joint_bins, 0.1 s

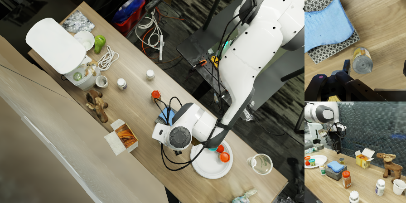R joints 17 19 -4 -112 1 130 28, 598 137 137, -1 1 -100, 28 96 0, 74. Camera 677 96 1165, -12 -15 -98, -78 62 0

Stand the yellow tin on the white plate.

127 131 128 130 128 128 126 229
